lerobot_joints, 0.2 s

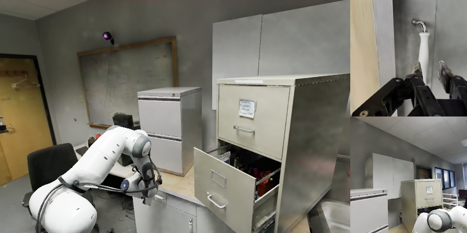R joints 2 56 16 -106 -150 148 60, 621 192 -52, 71 2 -71, -71 -2 -71, 32. Camera -171 -547 806, 81 53 -24, 54 -84 -4
{"j1.pos": 1.6, "j2.pos": 56.4, "j3.pos": 15.8, "j4.pos": -106.4, "j5.pos": -149.6, "j6.pos": 147.9, "j7.pos": 60.1, "grip.pos": 36}

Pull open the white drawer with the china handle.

{"j1.pos": 2.1, "j2.pos": 56.7, "j3.pos": 15.3, "j4.pos": -105.5, "j5.pos": -149.8, "j6.pos": 148.8, "j7.pos": 59.4, "grip.pos": 37}
